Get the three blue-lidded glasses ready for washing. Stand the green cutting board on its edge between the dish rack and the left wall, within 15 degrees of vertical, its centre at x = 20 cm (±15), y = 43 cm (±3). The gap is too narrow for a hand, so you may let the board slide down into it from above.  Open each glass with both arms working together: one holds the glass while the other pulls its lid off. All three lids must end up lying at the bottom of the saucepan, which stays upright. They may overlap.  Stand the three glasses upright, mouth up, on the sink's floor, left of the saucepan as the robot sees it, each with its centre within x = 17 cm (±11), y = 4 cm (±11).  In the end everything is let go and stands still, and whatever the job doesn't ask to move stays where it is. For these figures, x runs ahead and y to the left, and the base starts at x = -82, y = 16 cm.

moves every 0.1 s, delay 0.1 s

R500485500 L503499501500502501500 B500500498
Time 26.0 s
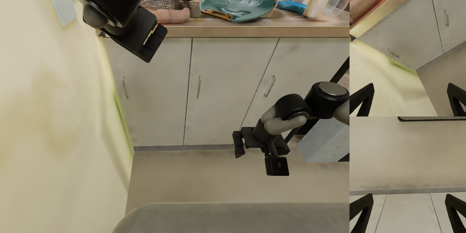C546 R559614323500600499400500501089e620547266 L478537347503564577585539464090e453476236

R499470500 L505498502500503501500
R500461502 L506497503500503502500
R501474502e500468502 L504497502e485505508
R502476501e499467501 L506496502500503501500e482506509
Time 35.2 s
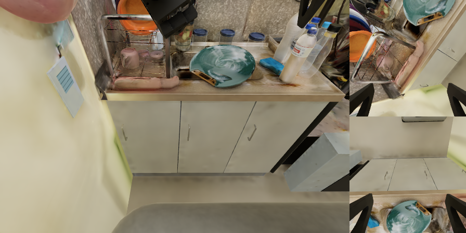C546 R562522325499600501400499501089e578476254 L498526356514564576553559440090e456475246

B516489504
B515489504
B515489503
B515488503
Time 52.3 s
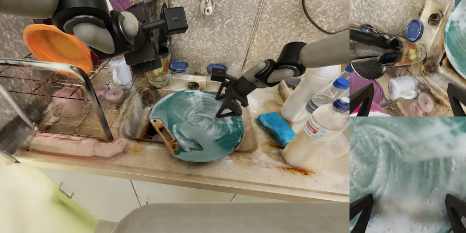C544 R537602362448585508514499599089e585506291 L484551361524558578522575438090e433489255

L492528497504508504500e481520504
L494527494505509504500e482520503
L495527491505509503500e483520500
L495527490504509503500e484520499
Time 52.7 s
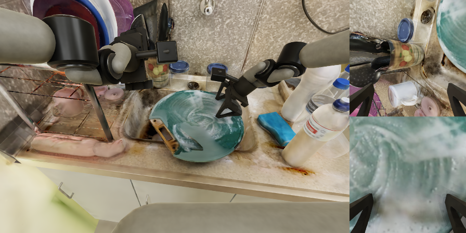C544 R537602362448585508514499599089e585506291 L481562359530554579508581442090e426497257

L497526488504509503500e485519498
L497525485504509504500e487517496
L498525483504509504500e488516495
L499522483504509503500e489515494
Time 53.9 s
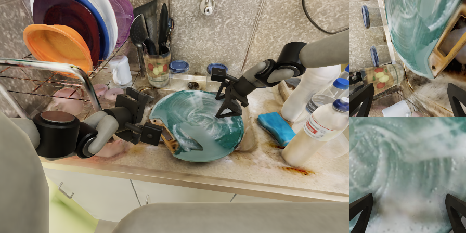C544 R537602362448585508514499599089e585506291 L482588339549550571472587459090e415513251

L502508487501505502500e498502496
L502506489501504501500e498502497
L502504491500503501500e499501497
L500502495e499500498
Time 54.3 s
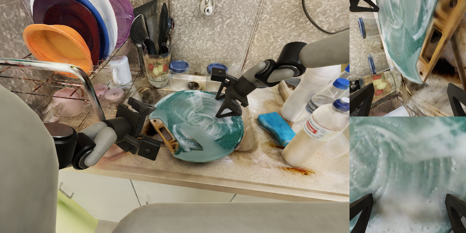C544 R537602362448585508514499599089e585506291 L483591334552550569468586461090e414514250

L501499498e500499499
hold
hold
hold
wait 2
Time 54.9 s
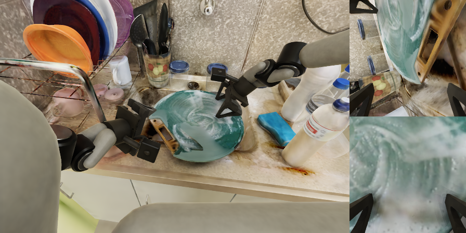C544 R537602362448585508514499599089e585506291 L483591334552551569467586461090e414515250

hold
L508506508
L516513516500501499500
L513509513
L508511512
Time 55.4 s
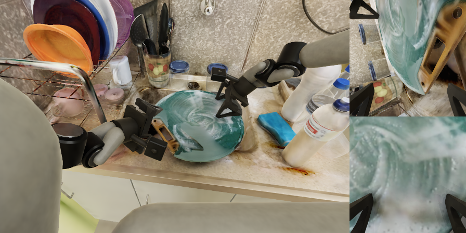C544 R537602363448585508514499599089e585506291 L489594337555550567467587463090e414519256

L507511515
L510511516
L505507509
L502506509
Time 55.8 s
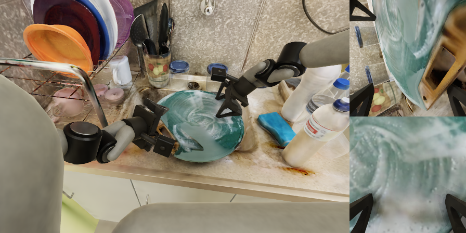C544 R537602363448585508514499599089e585506291 L492597341555550567467587462090e414524262

L502506510
L503506510
L502505508
L500505509
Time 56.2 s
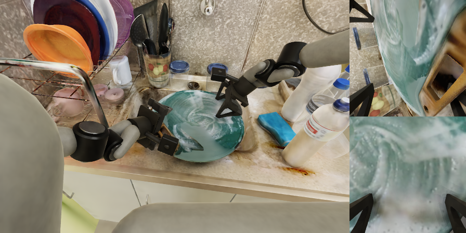C544 R537602363448585508514499599089e585506291 L494599344555550567467587462090e415526265

L500504509
L500505508
L500504507
L498503506
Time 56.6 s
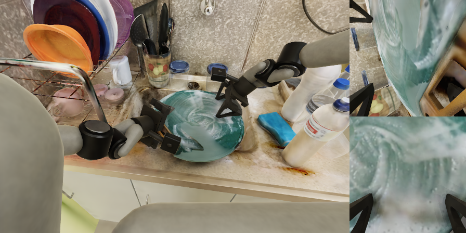C544 R537602363448585508514499599089e585506291 L496600346555550567467587462090e415528267

L497501504
L495501504
L496501504
L496501504
L496501504
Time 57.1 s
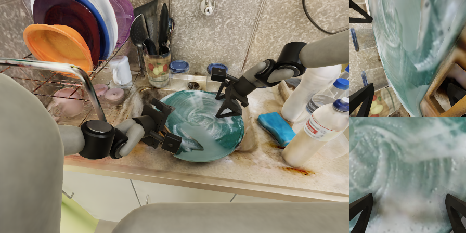C544 R537602363448585508514499599089e585506291 L496601346555550567467587462090e415528267

L497500502
hold
hold
R500498500 L498500501501500501460
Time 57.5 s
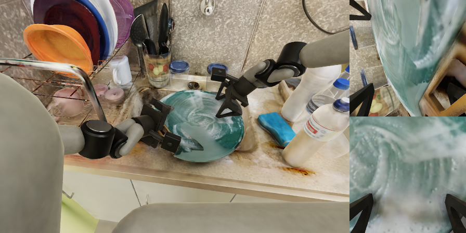C544 R537602363448585508514499599089e585505290 L495601347554550568467587462082e415529268

R499496500 L496500502501499501460
R502484501500507501500 L497499501501500500460
R503473501501514503500 L500497498501501500460
R506464503503517503500 L501494499501501499461
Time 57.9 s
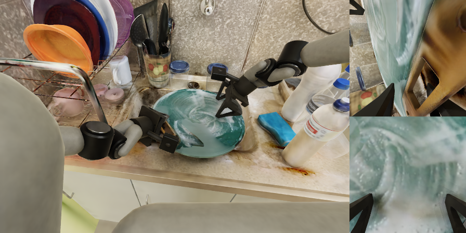C544 R537598361447584512522501597089e587503288 L493602347553550569467586462027e415529267

R510461505503518503500 L501495499501501499474
R512461505503518503500 L500494497500501499478
R513462505503517503500 L500490498501500498479
R515462505503517503500 L501483500502500497479
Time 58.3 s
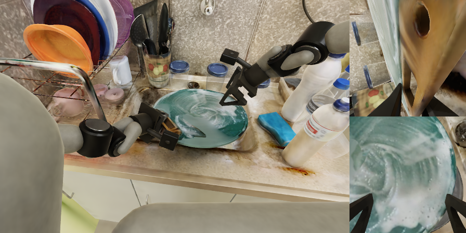C544 R542585362449582527546499589089e590496279 L493598348554547570468588465020e415528267

R515462506503517503500 L502478502503500497481
R517461506503517503500 L503470502505501495482
R518462506503517503500 L503463503507501494484
R521462506503518503500 L501457503507500494487
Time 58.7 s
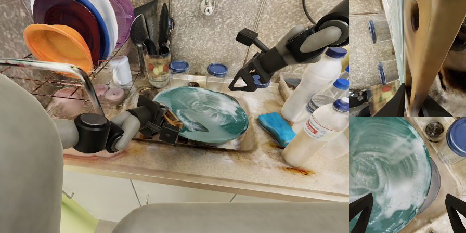C544 R550572364454579541566499575089e592492270 L495588350557538573475593472010e415524264

R522463506503517503500 L499454502506500495490
R525463507504517503500 L500449504505500497492
R527463507503517503500 L505440506505501498493
R530463508503517503500 L511438505504503498493
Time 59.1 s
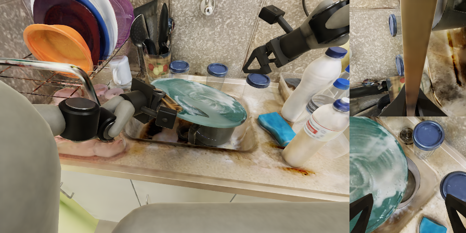C544 R560560366463577552582501557089e594489263 L492572352556534576478594474008e414518259

R533462509504517503500 L512442504503503499493
R520476506503511502500 L509463501503502499493
R506488503501504501500 L505480499504501499493
R498495501 L505492497
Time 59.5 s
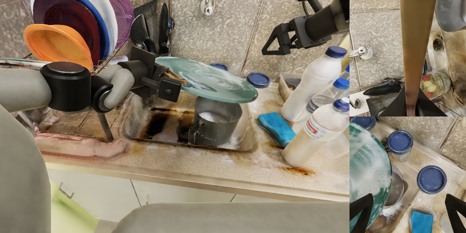C544 R569551368470574560590501544089e595488259 L495559354557533575478594475008e415512256

R498495501 L505492496
R498495501 L505492496
R497495501 L505492497
R498496501 L503494499
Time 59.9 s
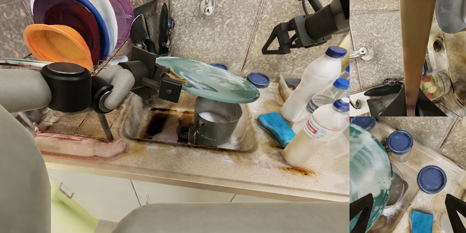C544 R569551368470574560590501544089e595488259 L496559353558532575479595476008e415512256

R499498501 L502495499
L501496499
L501497499
hold
